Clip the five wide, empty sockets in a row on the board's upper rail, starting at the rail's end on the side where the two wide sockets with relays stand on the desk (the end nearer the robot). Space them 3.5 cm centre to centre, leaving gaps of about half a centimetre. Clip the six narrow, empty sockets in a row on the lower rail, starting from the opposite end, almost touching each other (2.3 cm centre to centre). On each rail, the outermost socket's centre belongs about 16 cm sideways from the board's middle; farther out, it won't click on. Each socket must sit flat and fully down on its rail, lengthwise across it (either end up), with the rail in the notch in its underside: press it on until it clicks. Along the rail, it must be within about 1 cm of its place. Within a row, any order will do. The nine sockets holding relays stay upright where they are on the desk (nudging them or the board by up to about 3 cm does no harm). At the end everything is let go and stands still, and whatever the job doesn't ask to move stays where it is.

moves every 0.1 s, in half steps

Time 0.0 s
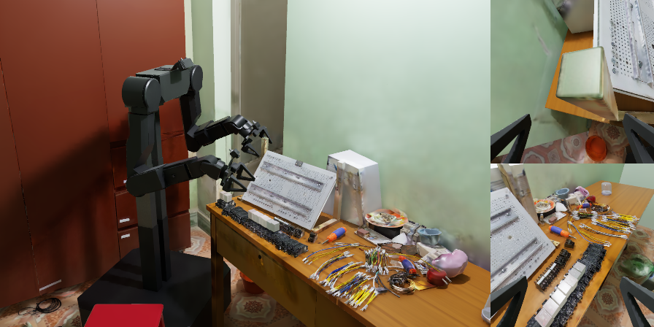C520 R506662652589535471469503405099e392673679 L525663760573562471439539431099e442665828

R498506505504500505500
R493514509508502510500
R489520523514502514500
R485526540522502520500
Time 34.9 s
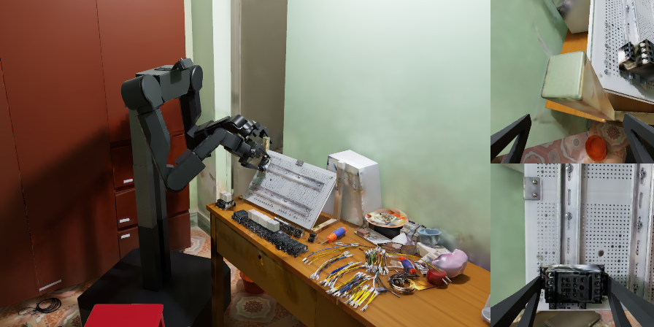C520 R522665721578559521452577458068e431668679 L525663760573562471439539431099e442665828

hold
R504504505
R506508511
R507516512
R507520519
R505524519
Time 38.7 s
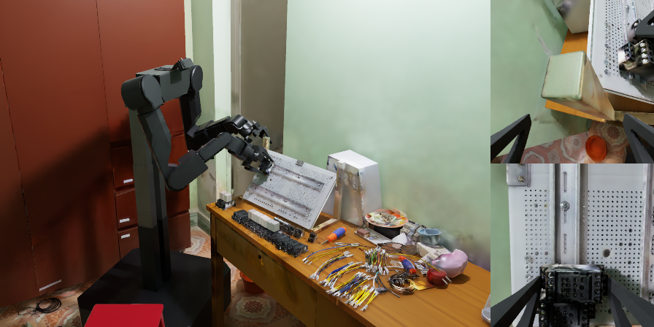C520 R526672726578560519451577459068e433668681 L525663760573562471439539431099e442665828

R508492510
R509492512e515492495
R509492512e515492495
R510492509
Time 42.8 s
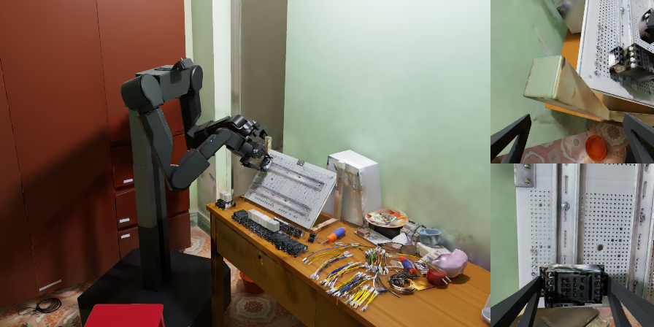C520 R524668725575562522450575457068e436665676 L525663760573562471439539431099e442665828

R507472485502506493490
R505476483502504493490
R505474485502504493490
R505476485502504493490
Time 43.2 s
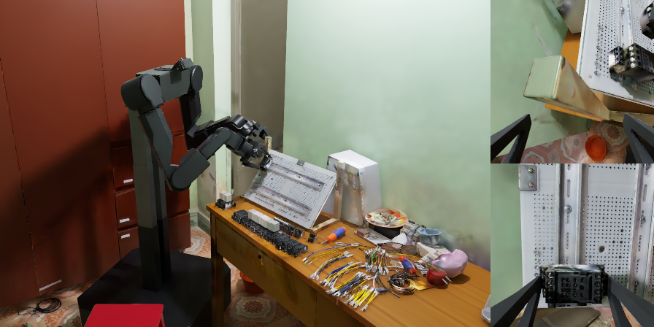C520 R524666725576561522451576458068e437665676 L525663760573562471439539431099e442665828

R505480490502504493490
R503490490
R501496496
hold
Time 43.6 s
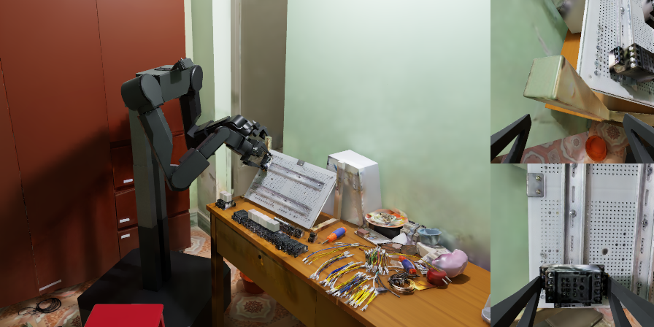C520 R524664724578560521452577459068e436665676 L525663760573562471439539431099e442665828

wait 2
R503506503
R505510509
R507518512
R508520516
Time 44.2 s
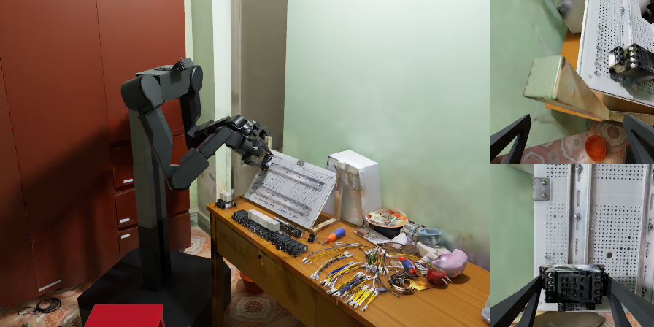C520 R526664724579557521453579459068e437665676 L525663760573562471439539431099e442665828

R505522519
R504522518
R502520516
R499522515
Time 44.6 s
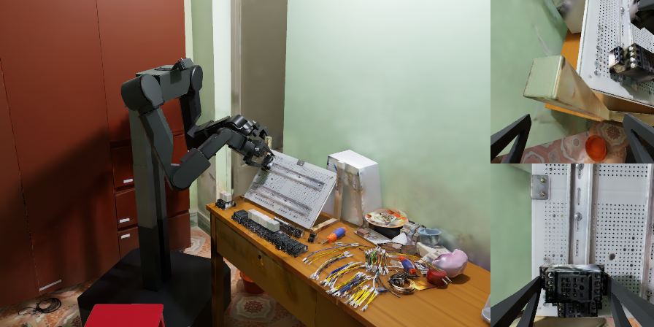C520 R527665725579557520453579460068e437665677 L525663760573562471439539431099e442665828

R497518516
R495520517
R495520517
R496520518e504498501
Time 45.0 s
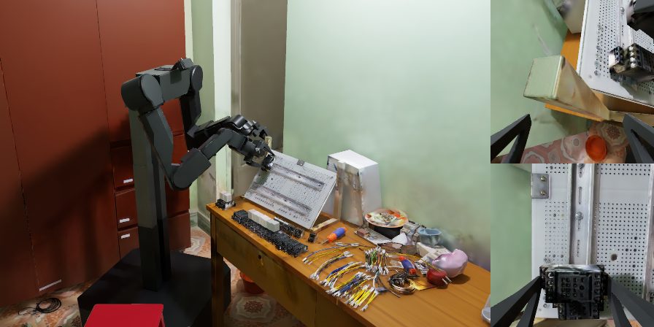C520 R528665725580557519453579460068e437665678 L525663760573562471439539431099e442665828

R495520517e504498499
R495518515499496504490
R496514508
R496514508
R498514505
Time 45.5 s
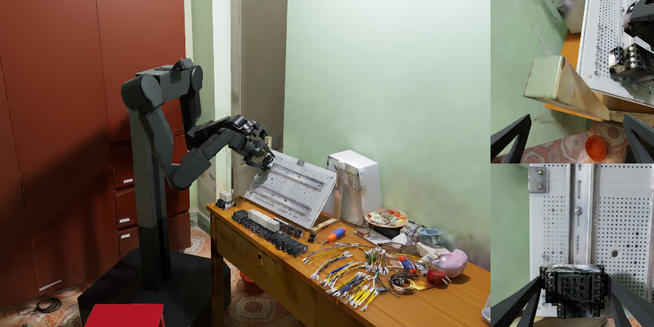C520 R528666727579558520453579460068e437665678 L525663760573562471439539431099e442665828

R498514505
R498510505
R498506505
R499504503
